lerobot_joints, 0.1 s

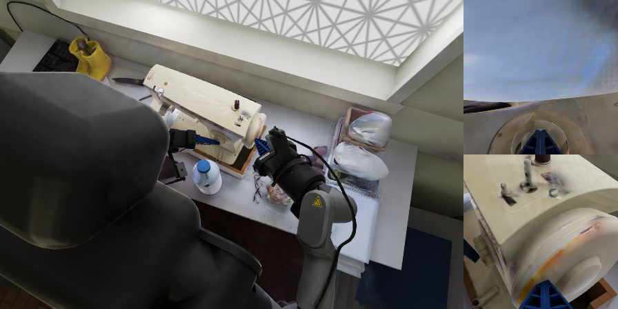R joints 6 -46 -7 -125 91 -61 41, 337 -149 247, 41 76 -51, 88 -48 0, 0. L joints 10 22 -25 -123 -121 -42 63, 302 -28 174, 45 -81 -38, -1 42 -91, 0. Camera 71 -205 962, 27 14 -95, 47 -88 0
{"right_j1.pos": 5.7, "right_j2.pos": -45.6, "right_j3.pos": -7.4, "right_j4.pos": -124.6, "right_j5.pos": 90.8, "right_j6.pos": -61.3, "right_j7.pos": 40.7, "right_grip.pos": 0, "left_j1.pos": 10.1, "left_j2.pos": 21.5, "left_j3.pos": -25.4, "left_j4.pos": -122.5, "left_j5.pos": -121.5, "left_j6.pos": -41.6, "left_j7.pos": 63.3, "left_grip.pos": 0}

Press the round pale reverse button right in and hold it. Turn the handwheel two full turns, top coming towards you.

{"right_j1.pos": 5.4, "right_j2.pos": -45.1, "right_j3.pos": -6.6, "right_j4.pos": -125.2, "right_j5.pos": 91.8, "right_j6.pos": -60.9, "right_j7.pos": 41.6, "right_grip.pos": 0, "left_j1.pos": 9.8, "left_j2.pos": 21.5, "left_j3.pos": -25.0, "left_j4.pos": -122.3, "left_j5.pos": -121.3, "left_j6.pos": -41.4, "left_j7.pos": 63.4, "left_grip.pos": 0}
